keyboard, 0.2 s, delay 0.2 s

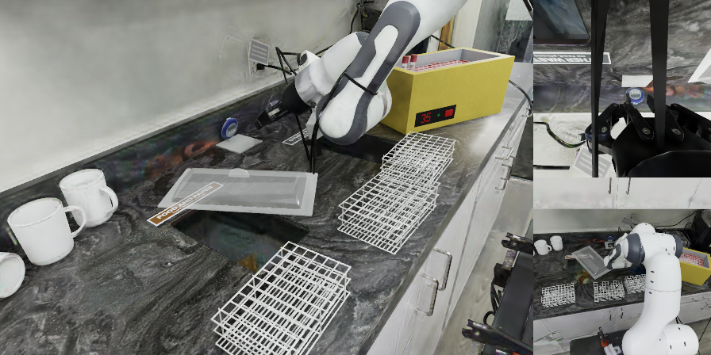R -27 337 884, -62 60 50, -63 0 -78, 40. Camera 414, -3 49 87, 100 7 0

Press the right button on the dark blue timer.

esc
